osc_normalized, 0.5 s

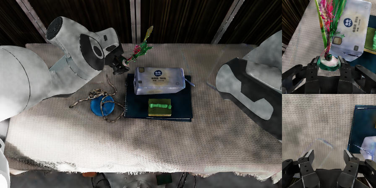R 538 -298 197, 17 1 -99, -7 100 0, 63. L 600 106 152, 22 -47 -85, -92 -38 -2, 38. Camera 201 4 851, 37 3 -93, 9 -100 1

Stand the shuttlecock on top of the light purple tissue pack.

[0.000, 0.000, 0.000, 0.000, 0.000, 0.000, -0.49, -0.047, -0.430, -0.007, -0.332, -0.131, 0.028, 0.11]
